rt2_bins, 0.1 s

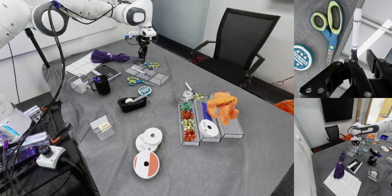R 750 57 112, -16 -6 -98, 75 64 -16, 23. Camera 268 -724 632, 39 62 -68, 82 -57 -6

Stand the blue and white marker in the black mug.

0 128 128 128 128 128 128 186
